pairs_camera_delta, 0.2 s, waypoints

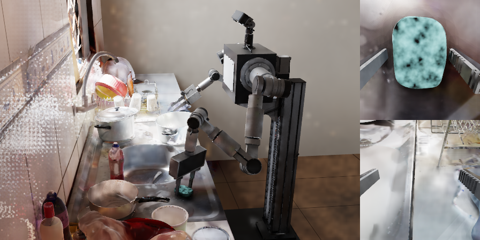R -35 -76 2359, -80 59 11, -13 -34 93, 92. L 15 280 1591, -12 88 45, 70 -25 67, 69. Camera 828, 0 -94 -34

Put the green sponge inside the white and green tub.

R: rotation rx=-0.1 ry=+0.0 rz=+0.0 | L: position x=+0 y=+0 z=+0 rotation rx=+0.0 ry=+0.0 rz=+0.1 grip=-41
